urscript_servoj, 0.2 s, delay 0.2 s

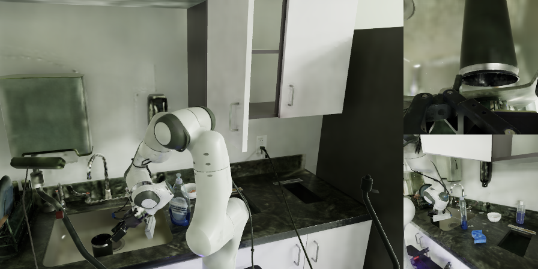R joints 28 9 -1 -145 110 144 -143, 422 307 33, 22 73 -65, -93 35 8, 87. Camera -717 366 818, 88 -38 -29, -39 -92 0
servoj([0.4956, 0.1641, -0.0192, -2.5323, 1.9271, 2.5095, -2.4934])
rq_move(1)

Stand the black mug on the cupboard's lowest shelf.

servoj([0.5211, 0.2982, -0.0059, -2.4279, 1.9984, 2.5386, -2.5544])
